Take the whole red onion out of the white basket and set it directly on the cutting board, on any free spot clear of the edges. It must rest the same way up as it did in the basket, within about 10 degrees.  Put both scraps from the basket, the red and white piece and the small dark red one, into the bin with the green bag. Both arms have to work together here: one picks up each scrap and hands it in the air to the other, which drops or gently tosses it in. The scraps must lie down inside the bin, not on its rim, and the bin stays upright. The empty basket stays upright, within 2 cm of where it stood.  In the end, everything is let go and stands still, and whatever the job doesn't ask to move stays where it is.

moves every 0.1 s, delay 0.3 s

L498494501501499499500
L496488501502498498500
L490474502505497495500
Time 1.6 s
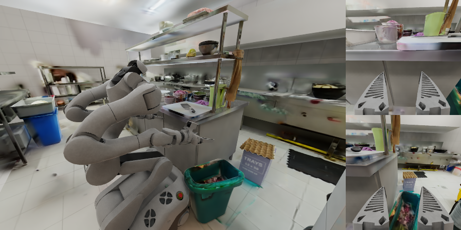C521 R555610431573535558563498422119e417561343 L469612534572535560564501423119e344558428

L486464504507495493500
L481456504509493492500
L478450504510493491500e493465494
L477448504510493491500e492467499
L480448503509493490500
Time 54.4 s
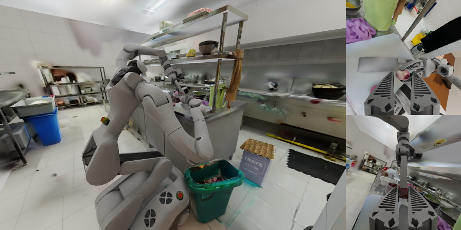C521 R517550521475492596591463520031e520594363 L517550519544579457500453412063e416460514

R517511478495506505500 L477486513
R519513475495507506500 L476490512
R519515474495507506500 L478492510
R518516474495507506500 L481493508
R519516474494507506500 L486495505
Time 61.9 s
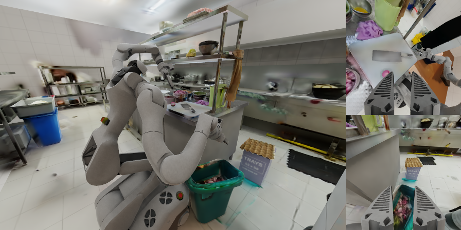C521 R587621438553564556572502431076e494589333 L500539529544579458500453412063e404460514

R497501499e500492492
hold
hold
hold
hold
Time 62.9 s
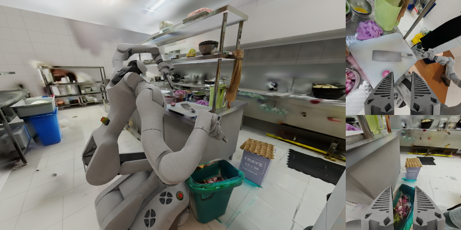C521 R584618436552564556573501431076e495585329 L500539529544579458500453412063e404460514

hold
hold
hold
hold
hold
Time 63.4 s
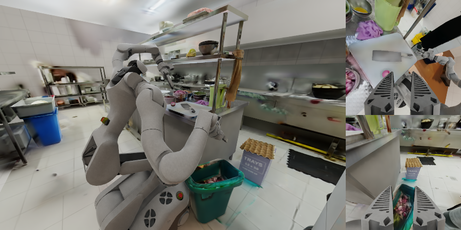C521 R584618436552564556573501431076e495585329 L500539529544579458500453412063e404460514

done
